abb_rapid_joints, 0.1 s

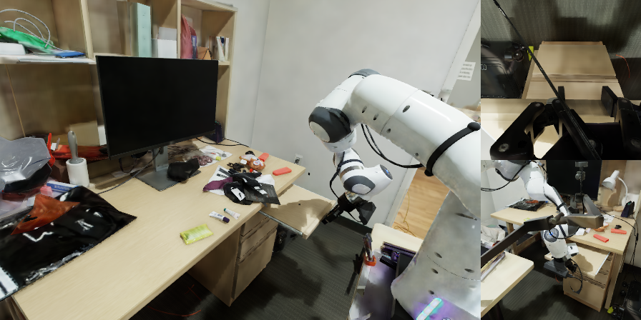R joints -12 72 -42 -115 122 125 -135, 309 -450 -90, 44 -6 -90, 9 100 -3, 51. Camera 178 585 590, 47 -78 -42, -83 -55 10
MoveAbsJ [-12.3,71.8,-42.4,-114.6,121.5,125.3,-135.0], vmax, fine, tool0;
g_MoveTo 50.6;

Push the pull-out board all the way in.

MoveAbsJ [-18.0,72.3,-38.0,-108.8,130.4,116.7,-141.2], vmax, fine, tool0;
g_MoveTo 50.4;
